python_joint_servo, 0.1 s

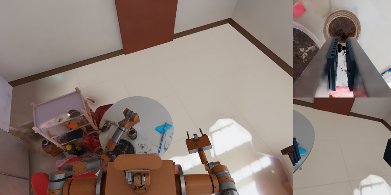R joints 70 -69 -85 -119 14 29 -9, 391 -382 258, 94 2 -35, 13 -95 29, 88. L joints -114 -113 124 -84 5 115 -68, 469 105 192, 1 0 -100, 51 -86 0, 8. Camera -81 -42 1470, 55 1 -83, -3 -100 -2
right.servo_j([1.219, -1.210, -1.478, -2.071, 0.236, 0.514, -0.162])
right.gripper.move(0.088)
left.servo_j([-1.981, -1.971, 2.161, -1.461, 0.092, 2.010, -1.186])
left.gripper.move(0.008)

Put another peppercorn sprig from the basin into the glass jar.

left.servo_j([-1.973, -1.966, 2.163, -1.464, 0.094, 2.011, -1.185])
left.gripper.move(0.001)
